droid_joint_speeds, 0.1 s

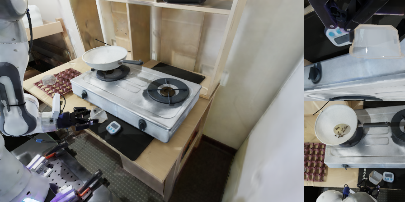R joints 17 30 28 -160 -107 89 1, 367 71 69, 84 -49 -24, 50 87 -1, 65. Camera 101 -466 624, 61 44 -65, 58 -81 -1

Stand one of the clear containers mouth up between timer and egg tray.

[0.01, 0.22, -0.09, 0.12, -0.09, -0.06, 0.06, 0.27]
